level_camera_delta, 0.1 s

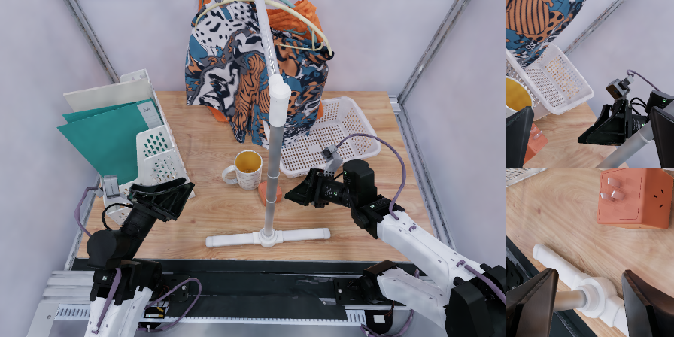R 110 721 343, -75 44 49, 63 71 33, 46. L -172 570 302, 49 -30 82, 44 -73 -53, 83. Camera 858, -1 86 51, 100 1 0

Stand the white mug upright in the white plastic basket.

R481493508515475484499 L500500500
